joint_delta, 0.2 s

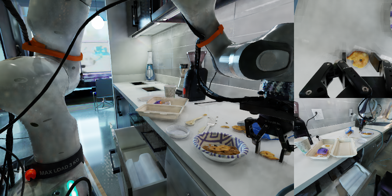R joints -31 22 -3 -117 2 139 -39, 501 -325 11, 1 0 -100, -7 100 0, 49. Camera -13 -449 290, 55 80 -24, 82 -58 -4

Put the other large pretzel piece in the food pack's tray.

R501510499519497484503495
